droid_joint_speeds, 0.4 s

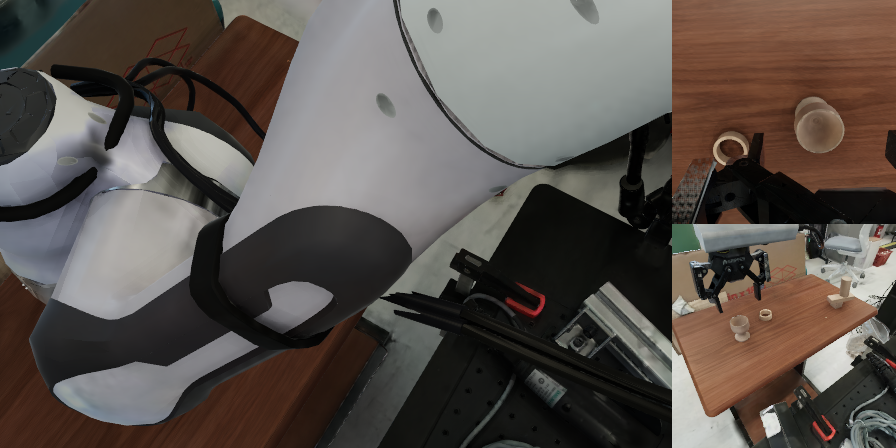R joints 2 21 15 -120 -8 140 22, 553 171 113, -2 0 -100, -1 100 0, 88. Camera 259 282 830, 26 -38 -89, -83 -56 0

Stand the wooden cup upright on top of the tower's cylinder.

[0.00, 0.08, -0.01, 0.05, -0.03, 0.03, 0.02, 0.00]
